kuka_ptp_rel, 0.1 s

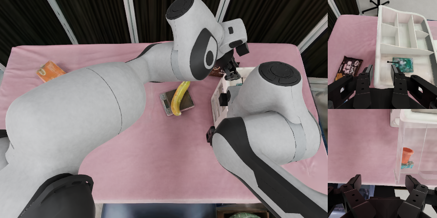R joints 40 -20 -38 -148 -12 122 -34, 377 -227 208, -16 2 -99, 3 -100 -2, 78. L joints -15 37 -25 -86 -24 140 24, 608 -266 251, 2 -61 -79, -100 -6 2, 34. Camera 234 -35 849, 37 0 -93, 0 -100 0

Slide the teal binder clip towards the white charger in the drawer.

R: GRIP(78.0)
L: PTP_REL {A1 -0.19, A2 0.01, A3 0.19, A4 0.17, A5 0.22, A6 -0.13, A7 -0.32}
L: GRIP(34.2)
